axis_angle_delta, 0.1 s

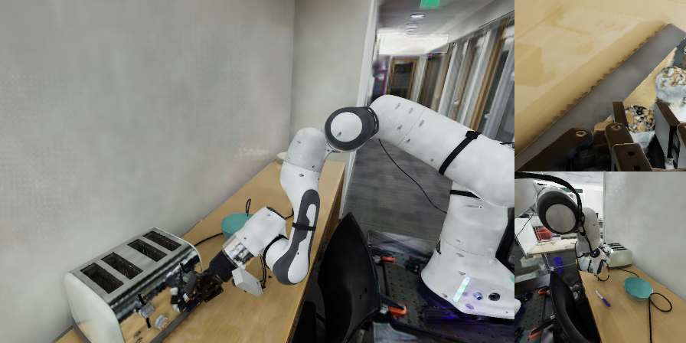R 666 275 59, 53 60 -59, 21 59 78, 26. Camera 317 685 621, 32 -88 -34, -94 -34 0

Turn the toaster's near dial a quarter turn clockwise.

position: -0.3 0.3 -0.1; rotation: -0.26 0.55 0.80 1.0; gripper: 4.1
